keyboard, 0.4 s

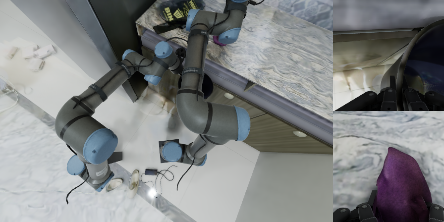R 361 537 672, 27 86 43, 85 0 -53, 56. L 131 701 471, 45 88 16, 73 -26 -63, 8. Camera 1426, 3 95 30, 100 -3 0

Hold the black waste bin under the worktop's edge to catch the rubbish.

R> a11 s18 j1 x38 L> x8
